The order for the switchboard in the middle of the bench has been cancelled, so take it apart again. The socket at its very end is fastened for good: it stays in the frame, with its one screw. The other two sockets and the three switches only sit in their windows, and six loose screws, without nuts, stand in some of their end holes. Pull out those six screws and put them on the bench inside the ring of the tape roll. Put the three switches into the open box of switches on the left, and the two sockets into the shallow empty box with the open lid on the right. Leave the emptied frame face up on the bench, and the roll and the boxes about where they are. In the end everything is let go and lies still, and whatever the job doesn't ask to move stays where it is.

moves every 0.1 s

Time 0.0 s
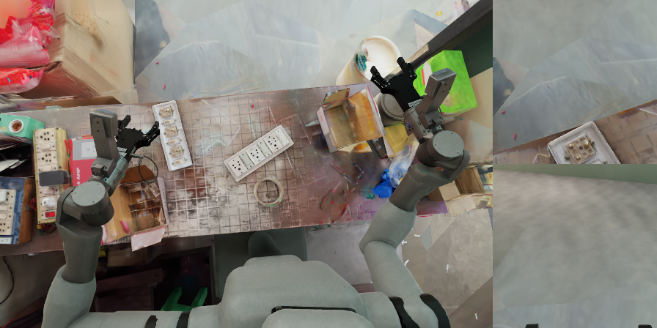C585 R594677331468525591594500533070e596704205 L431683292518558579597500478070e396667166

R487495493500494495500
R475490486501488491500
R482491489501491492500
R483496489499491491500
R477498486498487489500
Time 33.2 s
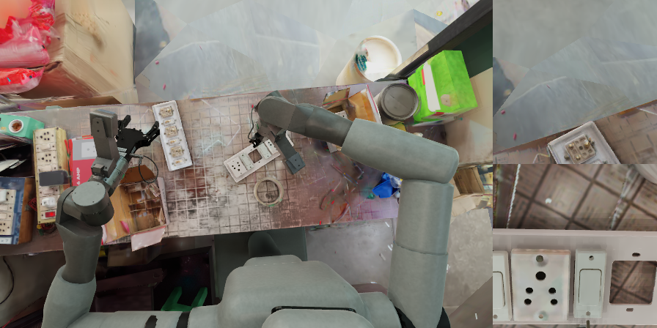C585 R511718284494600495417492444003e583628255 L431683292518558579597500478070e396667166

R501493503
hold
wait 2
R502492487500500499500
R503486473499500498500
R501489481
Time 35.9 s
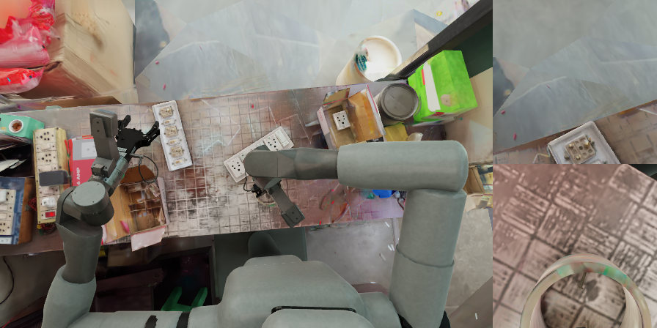C585 R516720245512598483416500445003e577615252 L431683292518558579597500478070e396667166

R501508498
R500508498
R500508497
R500506498
R500503498
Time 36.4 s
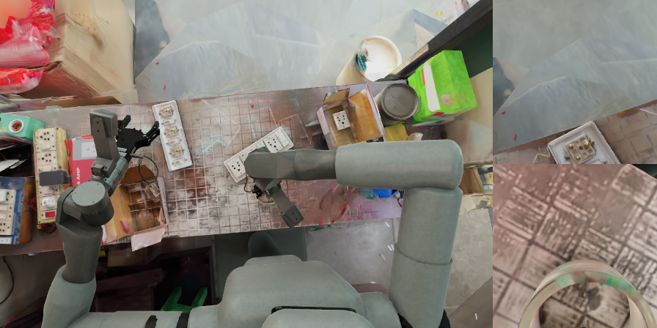C585 R517723245512598483416500445003e577616253 L431683292518558579597500478070e396667166

hold
hold
hold
R499501499500499499514
R499501499500499499507
R498488502
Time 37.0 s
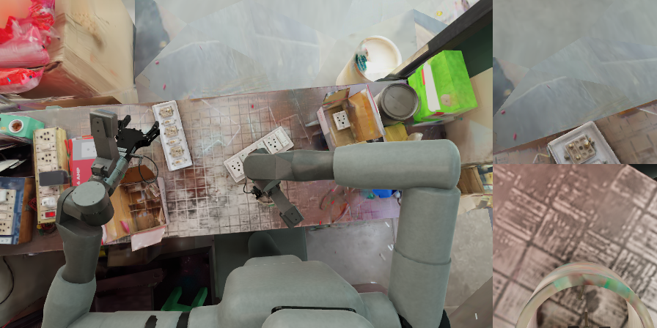C585 R517722244513598482417501444012e577616252 L431683292518558579597500478070e396667166

R497476505
R496469515502500501500
R498469522502500502500
R504483530504501505500
R508497536507501507500
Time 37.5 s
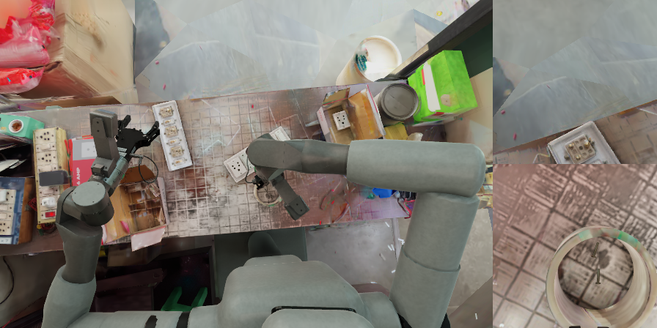C585 R517712254509599487417500444010e581611251 L431683292518558579597500478070e396667166

R507502522504501504500
R507504519502501504500
R508505529504500506500
R507504523503501504500
R506504519503501504500
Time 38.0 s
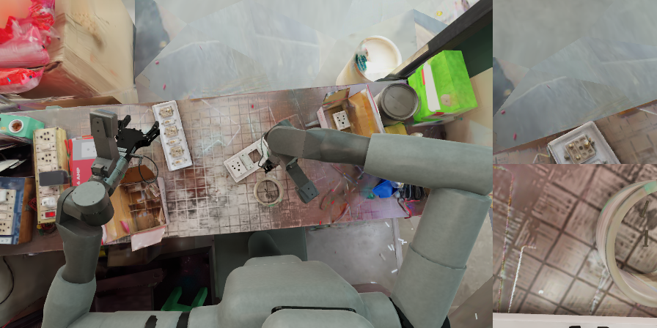C585 R521714265501600493417497444010e590615251 L431683292518558579597500478070e396667166

R506505522504500505500
R508505522503501504500
R504502512
R503502510501501502500
R503502512502500502500
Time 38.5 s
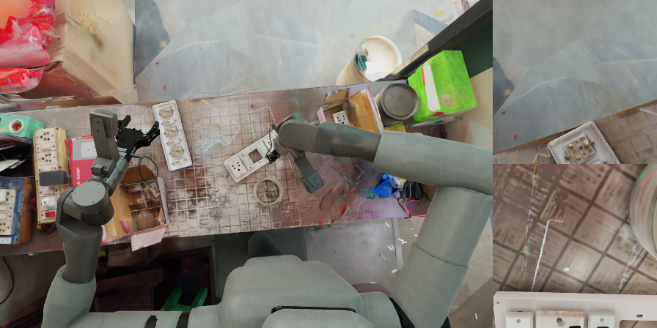C585 R523716273495600498417495444010e596619251 L431683292518558579597500478070e396667166

R504502512502501502500
R502501509
R502501508501501502500
R502501508
R503502508501500501500
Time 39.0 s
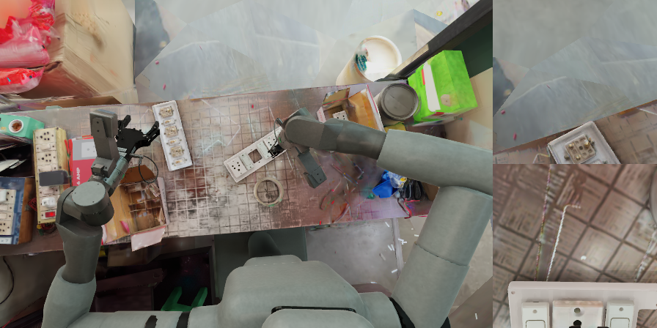C585 R525717278492600500417494444010e598621251 L431683292518558579597500478070e396667166

R502502508
R502501506501500501500
R501500504
hold
Re498495499
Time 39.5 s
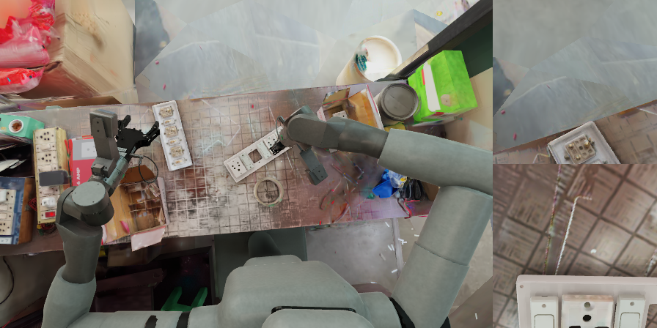C585 R525717280491600501417493444010e599623251 L431683292518558579597500478070e396667166

Re498495499
hold
hold
hold
hold
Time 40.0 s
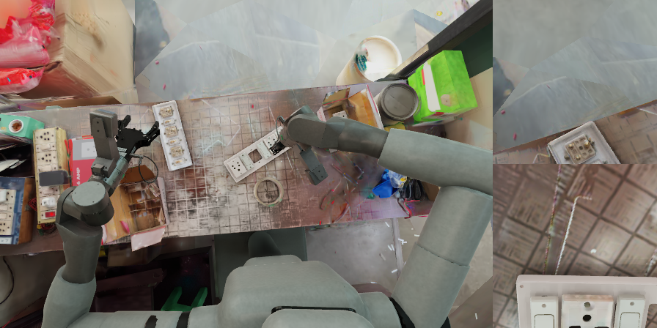C585 R525717280491600502417494444010e599622251 L431683292518558579597500478070e396667166

hold
hold
hold
R500507498
R500514496
R501519494
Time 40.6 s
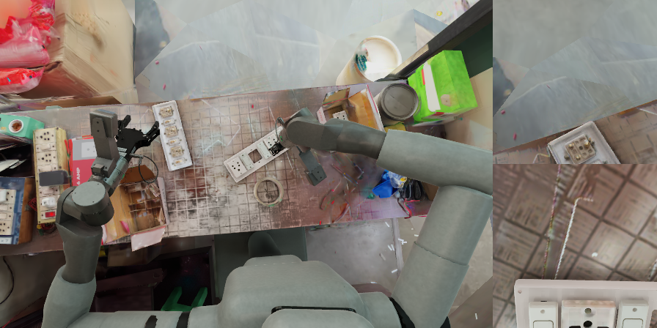C585 R525720279491600503417494444010e599623251 L431683292518558579597500478070e396667166

R501519495
R500515496
R500511497
R500506499499500500495
R500503499499501500495
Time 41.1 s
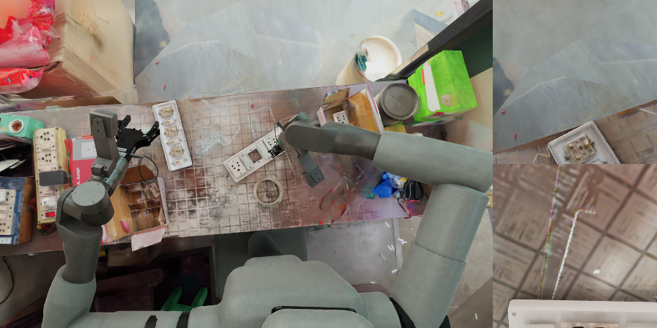C585 R525725279491600502417494444005e598626252 L431683292518558579597500478070e396667166

R500503498499501500495
R500502499
R500502499
R501502498
R501496500499500500508
R501490501
R501481503
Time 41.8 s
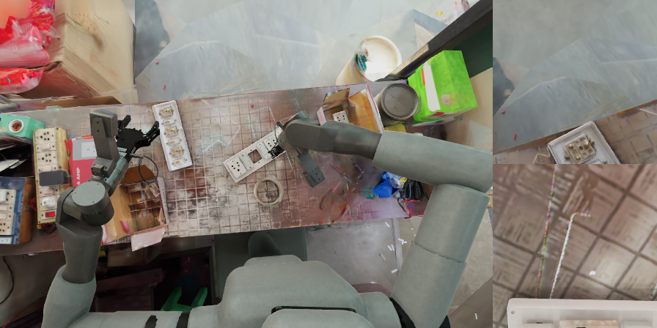C585 R525723278491600500417493444003e598625252 L431683292518558579597500478070e396667166

R501475505
R501482504
R501492503
R501498500
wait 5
R497492488499500500500
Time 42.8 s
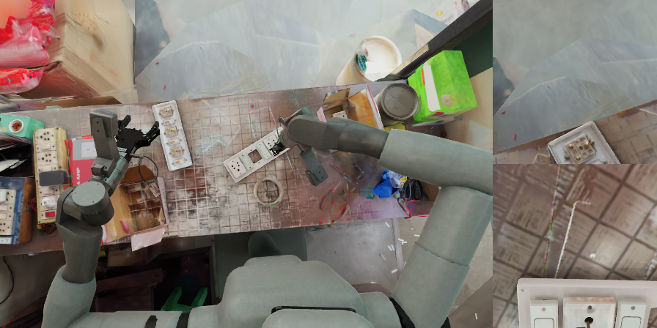C585 R525717278491600500417493445003e599621251 L431683292518558579597500478070e396667166

R494485475497500500500
R492483470495499499500
R493485470493499499500
R492489469492498499500
R493491468492499498500
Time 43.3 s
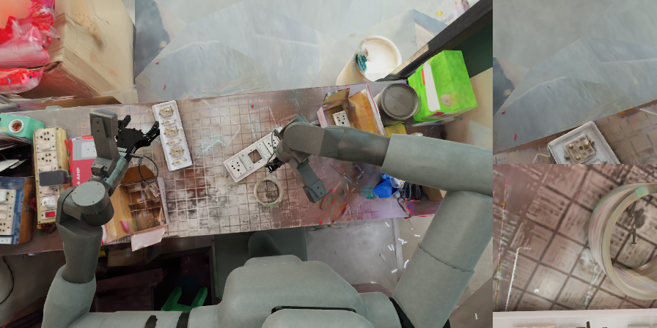C585 R521710262492599488417487446003e597615249 L431683292518558579597500478070e396667166

R492495466492499498500
R492498466493498498500
R492504466492499498500
R492507467492499499500e492510505
R496506480495499499500e497511504
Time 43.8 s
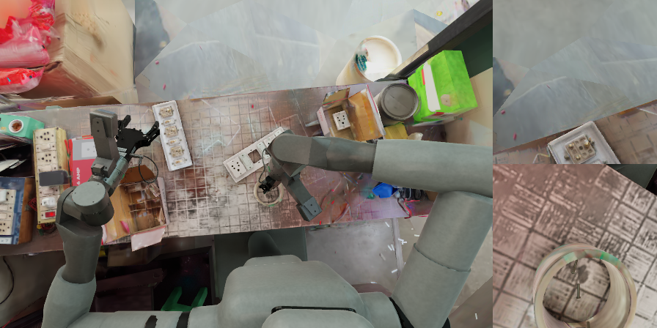C585 R518710246495597474417481447003e592614250 L431683292518558579597500478070e396667166

R497513486496499499500
R498518489496500499500
R498520489496500500500
R498514493
R499511495
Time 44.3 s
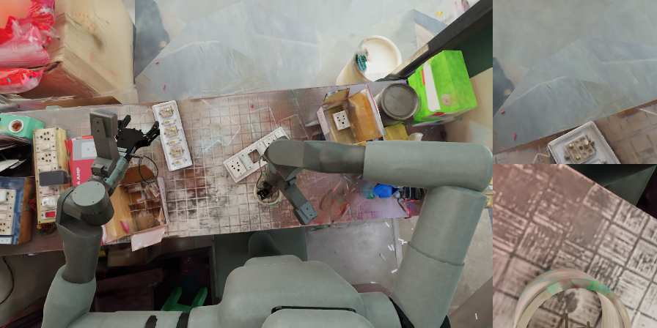C585 R517717241495595470417479448003e591619252 L431683292518558579597500478070e396667166

R499511496
R500511495
R500509495
R499508496
R499509496
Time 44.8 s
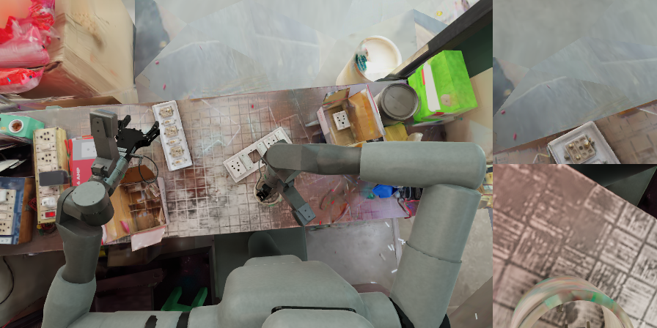C585 R516721240495595470417479448003e591622253 L431683292518558579597500478070e396667166

R500509496
R500507497
R500504497
R499502498
R499501499
R500501499
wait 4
